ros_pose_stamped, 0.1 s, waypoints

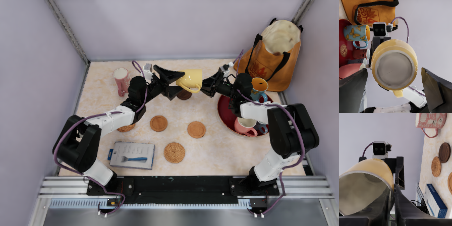R 387 -72 225, 51 86 1, 1 1 -100, 7. L 374 -3 263, 64 -77 0, -1 0 100, 86. Camera -107 17 855, 49 4 -87, 1 -100 -4
right_pose: {position: {x: 0.3868, y: -0.0724, z: 0.2253}, orientation: {x: -0.679, y: 0.185, z: -0.187, w: 0.686}}
right_gripper: {position: 0.0065}
left_pose: {position: {x: 0.3740, y: -0.0028, z: 0.2630}, orientation: {x: 0.665, y: 0.238, z: 0.245, w: 0.664}}
left_gripper: {position: 0.0859}

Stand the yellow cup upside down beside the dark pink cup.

right_pose: {position: {x: 0.3872, y: -0.0729, z: 0.2250}, orientation: {x: -0.679, y: 0.186, z: -0.188, w: 0.684}}
right_gripper: {position: 0.0000}
left_pose: {position: {x: 0.3842, y: -0.0134, z: 0.2634}, orientation: {x: 0.665, y: 0.242, z: 0.247, w: 0.663}}
left_gripper: {position: 0.0872}
